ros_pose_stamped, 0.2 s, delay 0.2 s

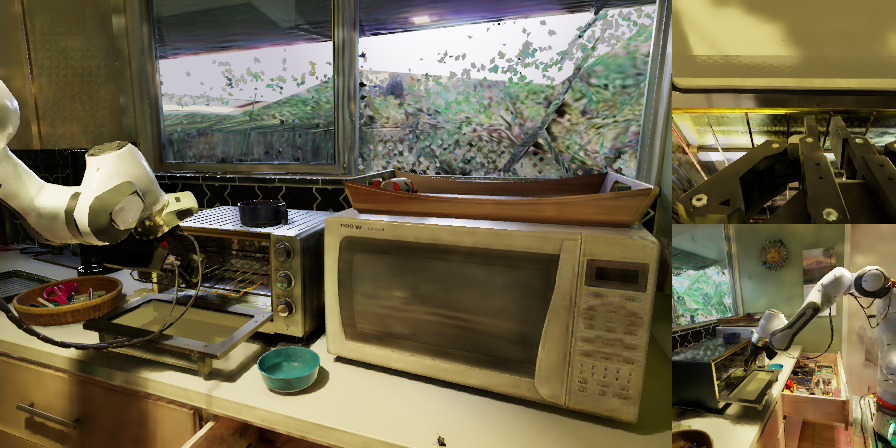R 666 92 141, 51 7 -86, -13 99 0, 15. Camera 52 -625 438, 85 49 -19, 50 -87 -1
pose: {position: {x: 0.6660, y: 0.0919, z: 0.1409}, orientation: {x: -0.065, y: 0.962, z: 0.018, w: 0.264}}
gripper: {position: 0.0148}

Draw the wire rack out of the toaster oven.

pose: {position: {x: 0.6683, y: 0.0924, z: 0.1599}, orientation: {x: -0.064, y: 0.962, z: 0.019, w: 0.265}}
gripper: {position: 0.0145}
